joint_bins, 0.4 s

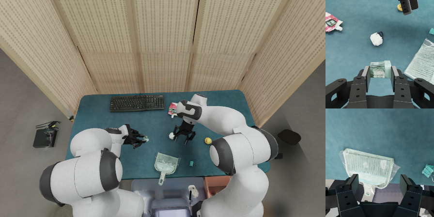R joints 10 13 5 -128 25 113 -40, 394 -55 132, -49 29 -82, -17 -96 -24, 58. L joints -8 -9 21 -161 -75 130 98, 387 187 151, 30 -73 -62, -92 -39 1, 29. Camera -89 45 1193, 57 2 -82, 5 -100 1

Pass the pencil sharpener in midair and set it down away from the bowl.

131 113 133 105 108 148 87 175 148 165 144 157 155 85 152 0
